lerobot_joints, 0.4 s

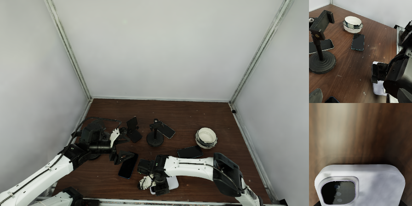R joints 74 131 100 -61 0 -32, 115 13 14, 0 -2 -100, 96 28 -1, 76. L joints -27 57 39 -15 43 10, 210 162 223, 23 -89 -40, -91 -34 23, 88. Camera -124 49 876, 69 0 -72, 3 -100 2
{"right_j1.pos": 74.3, "right_j2.pos": 130.9, "right_j3.pos": 100.3, "right_j4.pos": -60.8, "right_j5.pos": -0.1, "right_j6.pos": -31.7, "right_grip.pos": 85, "left_j1.pos": -27.2, "left_j2.pos": 57.2, "left_j3.pos": 38.9, "left_j4.pos": -14.7, "left_j5.pos": 43.3, "left_j6.pos": 10.0, "left_grip.pos": 99}

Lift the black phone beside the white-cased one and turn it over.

{"right_j1.pos": 73.9, "right_j2.pos": 127.2, "right_j3.pos": 101.8, "right_j4.pos": -65.0, "right_j5.pos": -0.7, "right_j6.pos": -32.0, "right_grip.pos": 100, "left_j1.pos": -31.8, "left_j2.pos": 59.9, "left_j3.pos": 43.4, "left_j4.pos": -26.9, "left_j5.pos": 29.9, "left_j6.pos": 4.7, "left_grip.pos": 100}
